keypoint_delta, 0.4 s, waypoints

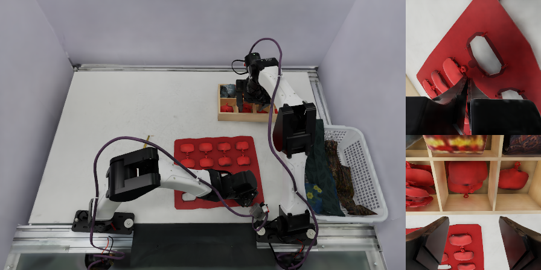R 201 859 632, 3 97 25, 100 -3 -1, 65. L 160 921 336, 59 76 25, -51 60 -62, 0. Camera 944, 1 86 51, 100 -1 0

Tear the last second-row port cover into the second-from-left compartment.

R490486435497498497488504500 L481528493497503499497503498
